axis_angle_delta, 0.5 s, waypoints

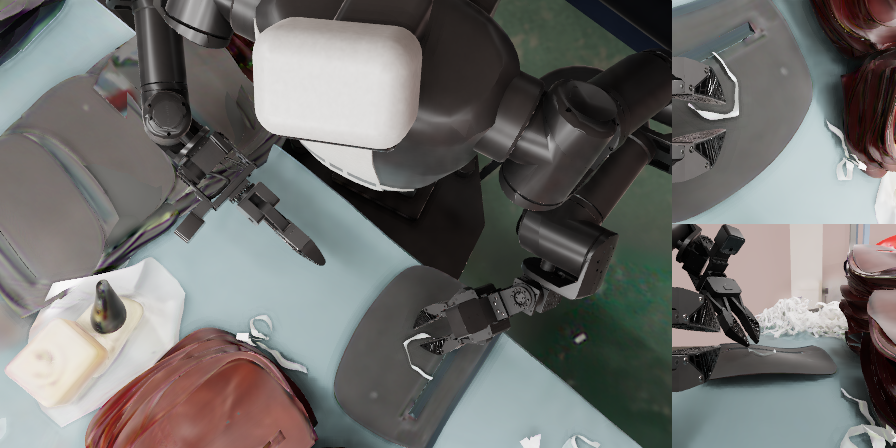R 200 7 114, 23 95 -23, -5 -22 -97, 13. L 226 224 59, 47 -43 -77, -67 -74 0, 24. Camera 347 118 1264, -18 -10 -98, -46 89 0

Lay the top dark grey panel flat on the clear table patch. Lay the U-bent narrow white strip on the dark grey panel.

right position: -0.4 -0.6 0.6; rotation: -0.90 0.15 -0.41 0.8; gripper: 1.4
left position: 0.3 5.7 7.4; rotation: 0.81 -0.58 0.07 0.7; gripper: 2.8
